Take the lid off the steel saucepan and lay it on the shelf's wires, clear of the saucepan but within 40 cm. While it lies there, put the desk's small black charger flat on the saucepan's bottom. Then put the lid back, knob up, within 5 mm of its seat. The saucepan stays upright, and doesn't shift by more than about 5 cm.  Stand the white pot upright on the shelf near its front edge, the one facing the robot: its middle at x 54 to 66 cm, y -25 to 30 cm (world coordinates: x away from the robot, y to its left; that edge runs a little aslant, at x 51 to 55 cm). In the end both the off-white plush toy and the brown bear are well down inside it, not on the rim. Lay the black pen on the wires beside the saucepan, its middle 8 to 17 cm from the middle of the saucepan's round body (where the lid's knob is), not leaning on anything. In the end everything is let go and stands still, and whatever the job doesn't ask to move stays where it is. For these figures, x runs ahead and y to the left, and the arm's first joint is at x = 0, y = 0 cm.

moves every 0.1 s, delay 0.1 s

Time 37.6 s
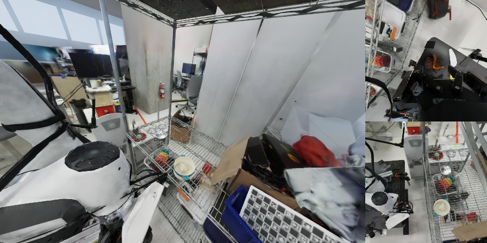C530 R468627278500600499476499403081e418463265

R507526502
R508523502
R508516502
R507511502
R507507502501499500460
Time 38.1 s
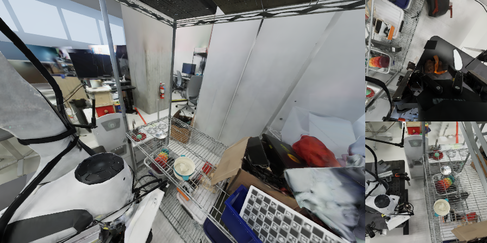C530 R468633279499600500475500403081e426468266

R506505502501499500460
R506505501501499500460
R505505501501500500460
R505504501501500500460
R503504501501500500460
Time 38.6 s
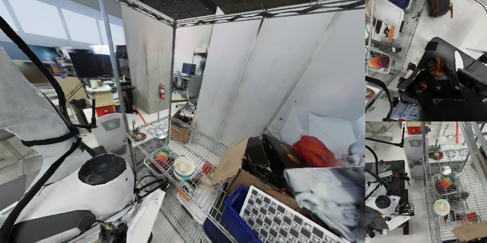C530 R469634279500600500476500403047e427469266

R502503501500500500460
R500503500500500500460
R500503500
R500503500
R500503500
R500503500
R500493500
R499483500
R499464502
R499447502499501500490
